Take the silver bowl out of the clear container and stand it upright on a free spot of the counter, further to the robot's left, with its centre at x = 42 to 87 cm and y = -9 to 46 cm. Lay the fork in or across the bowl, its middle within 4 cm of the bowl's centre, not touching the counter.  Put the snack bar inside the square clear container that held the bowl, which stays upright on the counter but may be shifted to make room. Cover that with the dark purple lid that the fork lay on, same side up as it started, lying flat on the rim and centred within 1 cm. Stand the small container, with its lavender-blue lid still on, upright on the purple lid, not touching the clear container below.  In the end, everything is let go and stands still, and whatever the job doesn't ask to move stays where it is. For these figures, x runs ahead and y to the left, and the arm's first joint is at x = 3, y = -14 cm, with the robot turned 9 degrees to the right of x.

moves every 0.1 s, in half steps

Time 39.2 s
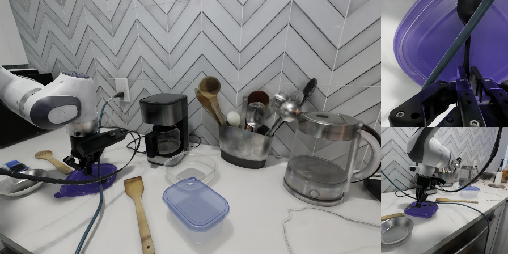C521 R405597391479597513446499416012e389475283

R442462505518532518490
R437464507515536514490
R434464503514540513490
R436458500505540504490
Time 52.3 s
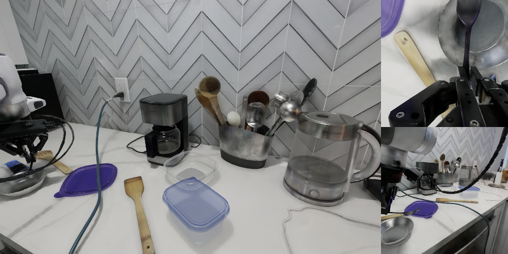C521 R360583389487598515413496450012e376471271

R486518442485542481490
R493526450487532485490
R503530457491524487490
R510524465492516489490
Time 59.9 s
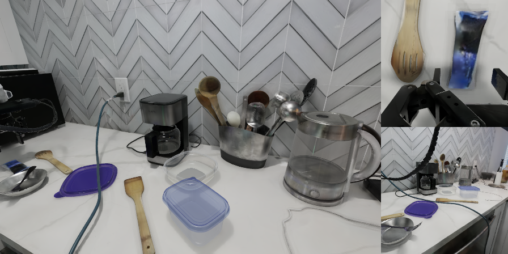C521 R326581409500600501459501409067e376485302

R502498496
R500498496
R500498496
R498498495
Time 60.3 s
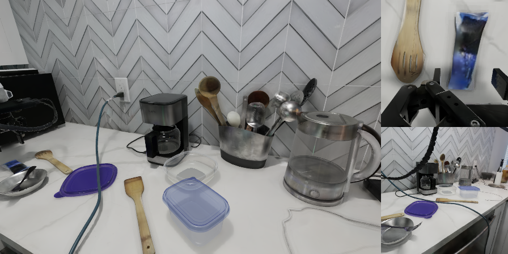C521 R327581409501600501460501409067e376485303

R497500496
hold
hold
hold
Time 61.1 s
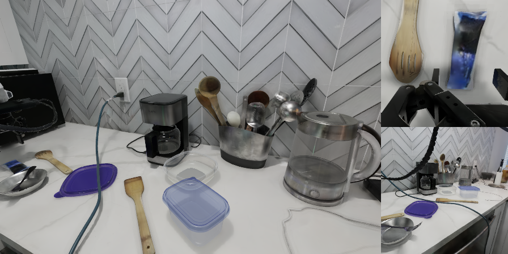C521 R326581408500600500459500409073e376485303

R500566487501512498506
R497576488503514499500
R496564494504512500500
R499556497505510498500
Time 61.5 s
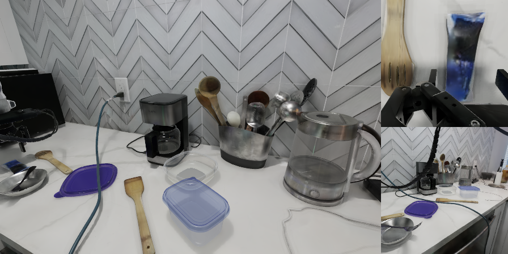C521 R326590406499600497455497411076e376487305

R501546503507508499500
R503540504508506497500
R502530505508504497500
R502528505508504497500
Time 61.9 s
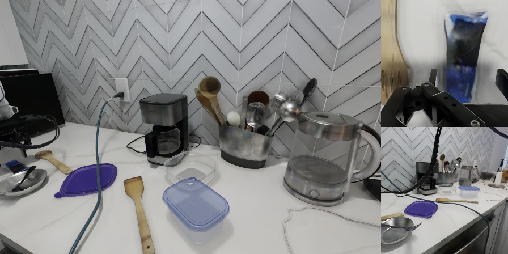C521 R326595406498600497454496411076e376488306

R502526505508502497500
R504526506509502495500
R504528506507502495500
R504528506507502495500
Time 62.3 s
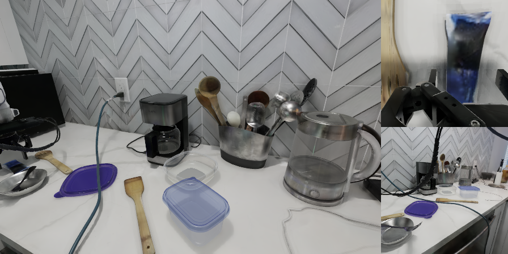C521 R326598406499600497454497411076e376488307

R502526505508504497500
R502520505508504497500
R504514506508504497500
R504510506509502495500
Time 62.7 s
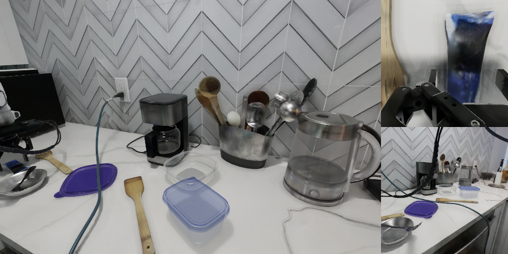C521 R326600406498600497454496411076e376489308

R504508506509502495500
R502508505509502495500
R503508504506502496500
R502506501506502496500
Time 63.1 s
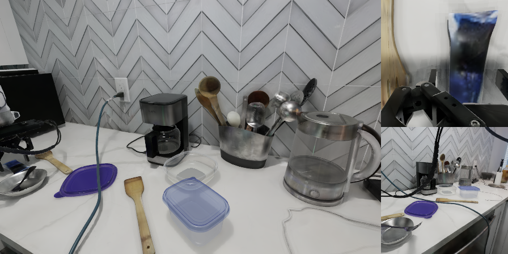C521 R326600406500600499453499411076e376489308

hold
hold
hold
R501496498
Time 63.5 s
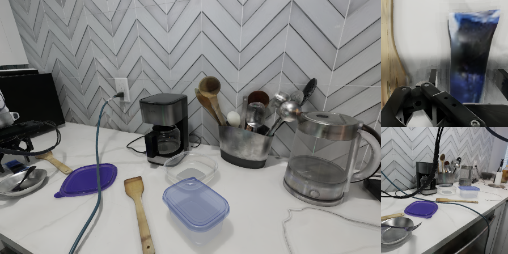C521 R326601407500600500453501412076e376489308

R501494498
R501494498
R501496498
R501496498
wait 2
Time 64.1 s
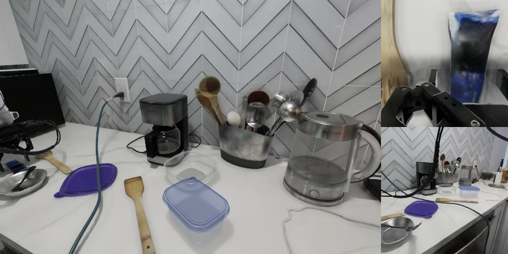C521 R326601407500600501453501412076e376489307

hold
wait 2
R503500499497500501460
R503500499499500502460
R503500499499500502460
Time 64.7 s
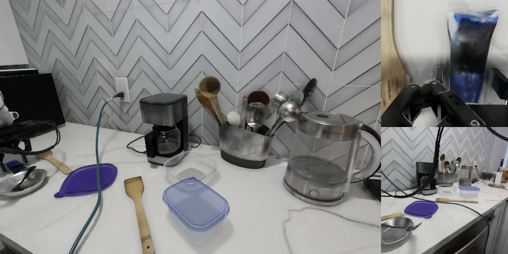C521 R326601406501600501453501412058e376489307

R503500499499500502460
R501500498499500502460
R501500498499500502460
R499500497499500502460
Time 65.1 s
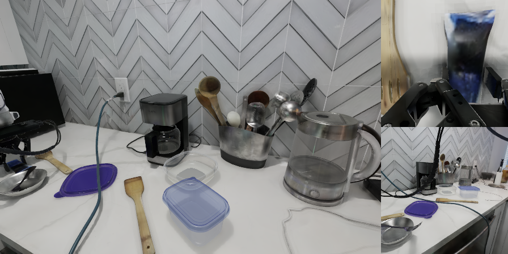C521 R326601406500600501453501412050e376488307

R498500499500500500460
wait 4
R501476498
R505450498
R511422496
R514402494
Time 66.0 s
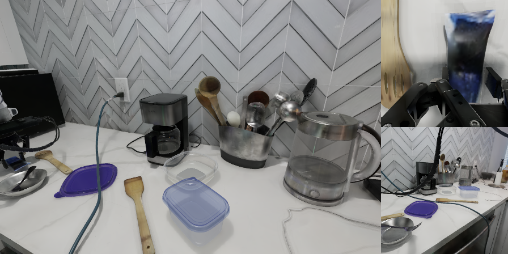C521 R327595406501600501452502412050e376486305

R524396492
R531396491
R546408487497502501490
R559420484496506503490
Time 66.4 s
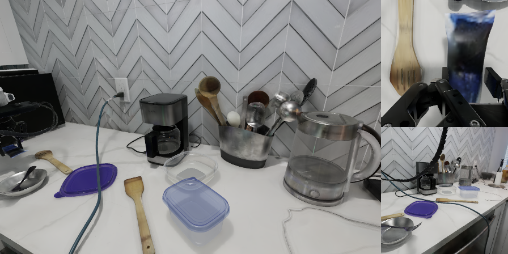C521 R332581405501600502451502413050e377481297

R575440479496512503490
R585458472497516501490
R592476467497518501490
R595486464498518499490
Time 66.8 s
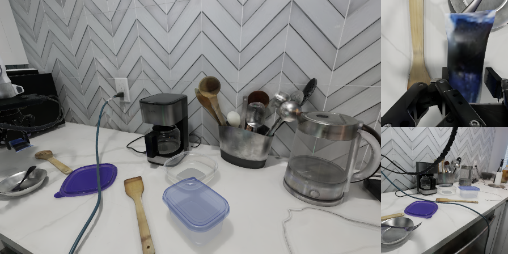C521 R343575402501600501444501417050e378478290

R596490462498516499490
R595490464500516500490
R594488468502516501490
R593488470504516502490
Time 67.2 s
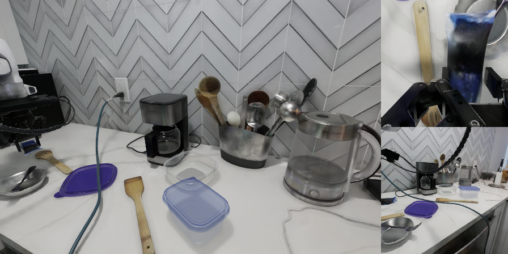C521 R358575396501600498436500423050e379475284

R592488471504516502490
R591488473505516503490
R590488475505516503490
R589488477505516503490
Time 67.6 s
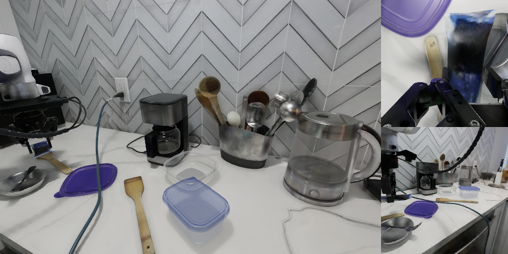C521 R372574391501600498429500430050e379473278

R589488477506516501490
R588488479506516501490
R588488479506516501490
R587488480505516503490
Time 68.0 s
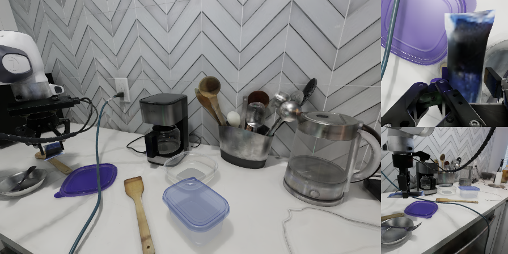C521 R386574386502600498422500437050e379472273

R589488481505516503490
R589488481505516503490
R589488481506516501490
R588488483506516501490
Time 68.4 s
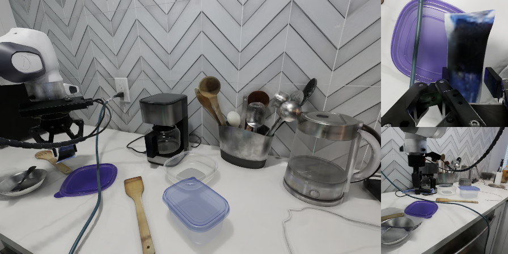C521 R400573382501600498416500446050e380471270

R588488483506514501490
R588488483504514500490
R588488483504514500490
R590490484504516500490
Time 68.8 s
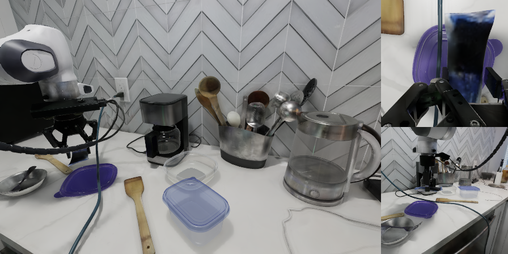C521 R414572377502600498411501454050e381471268

R590490484504516500490
R593490483504516500490
R593488483504514500490
R595488484504514500490
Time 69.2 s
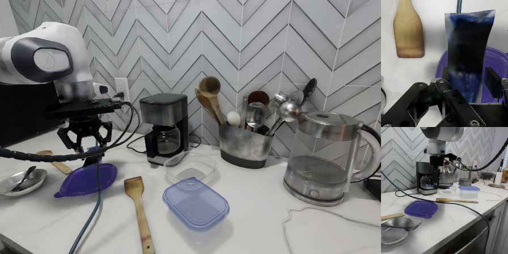C521 R427572373501600499407500463050e383471267

R595488484504514500490
R596488487503514499490
R598486490503514499490
R599486493503514499490
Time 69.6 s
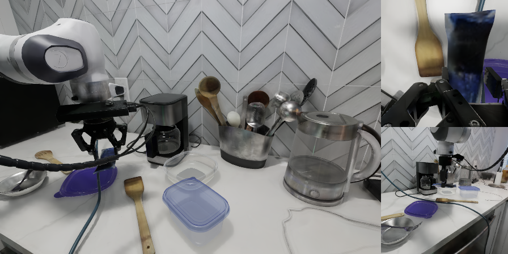C521 R440571367501600499404501472050e384471267

R603488495503514499490
R605490495501514498490
R608494497501514498490
R610494498499514497490
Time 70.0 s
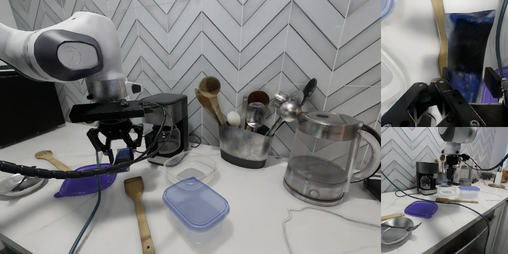C521 R453570363501600501402501482050e387471267

R613496502498516499490
R615496505498516499490
R616500517496516498490
R617502526496518498490
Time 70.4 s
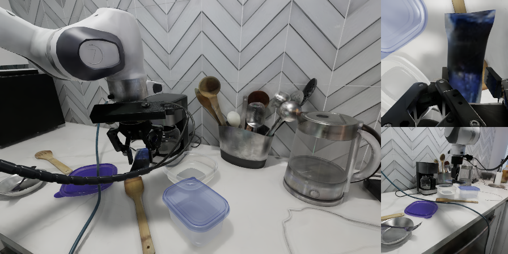C521 R467569361501600502400502491050e392472270

R612504544496512500490
R610506558496508500490
R602510574494504499490
R595512584493500501490
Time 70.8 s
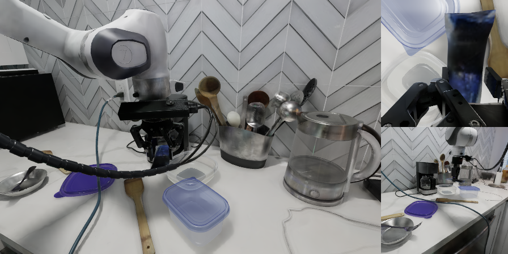C521 R480569366502600503400502495050e400475278

R588516594493500501490
R586516598494500499490
R582520600
R578522600
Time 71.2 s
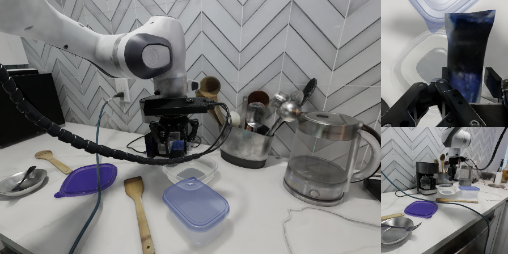C521 R490571377502600503400502495050e409482287

R559520580
R546536565494500499490
R536546553494500499490
R530550544
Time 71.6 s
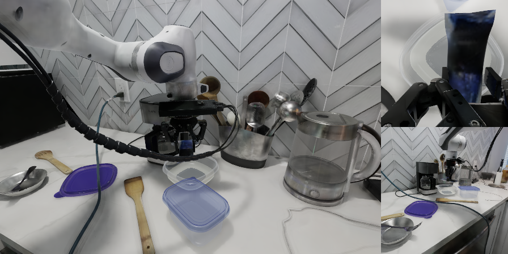C521 R495575384501600502400501495050e415488294

R524542536
R519538529
R515534525
R512530521
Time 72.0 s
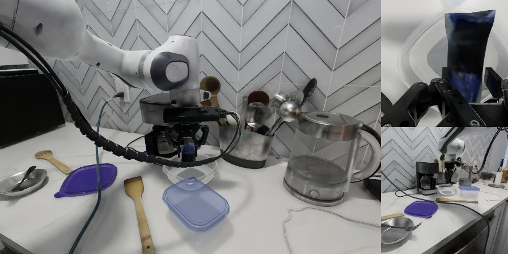C521 R496580386500600501400500495050e417491297

R512530521
R512530521
R514530522
R514532522
